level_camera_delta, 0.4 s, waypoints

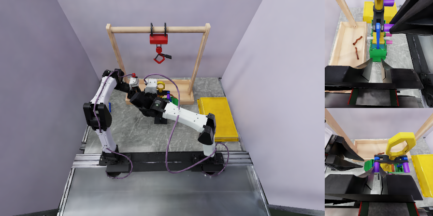R -61 656 489, 4 34 94, 100 -1 -4, 16. L -135 716 534, 91 40 -6, -5 -3 -100, 28. Camera 968, 0 85 53, 100 0 0

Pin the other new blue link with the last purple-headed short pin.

R497519502500501502484 L500500500500500500501
